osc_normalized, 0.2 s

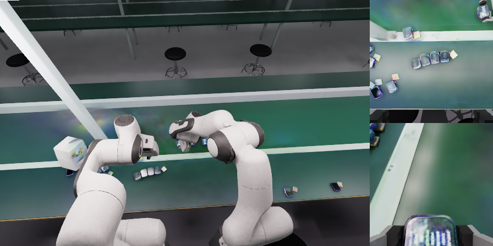R 567 38 57, -5 39 -92, 98 18 3, 50. L 329 233 314, 0 2 -100, -1 -100 -2, 78. Camera -113 35 1107, 63 -3 -78, -6 -100 -1

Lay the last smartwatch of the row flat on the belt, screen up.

[0.070, -0.001, -0.061, -0.002, 0.003, 0.006, -0.14, 0.000, 0.000, 0.000, 0.000, 0.000, 0.000, -1.00]
